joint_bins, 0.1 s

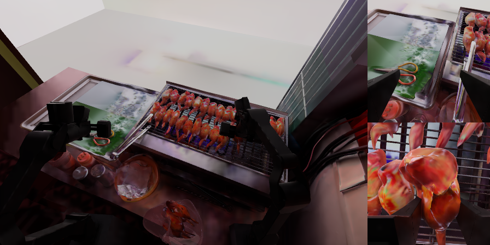R joints 9 106 96 -64 7 21, 407 -290 258, 30 -8 -95, -23 -97 2, 34. L joints -1 70 73 -44 0 1, 351 333 384, 77 -1 -64, -2 -100 -1, 86. Camera -46 -51 914, 63 3 -78, 6 -100 0

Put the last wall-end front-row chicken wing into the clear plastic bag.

128 129 134 123 128 128 82 128 128 128 128 128 128 255
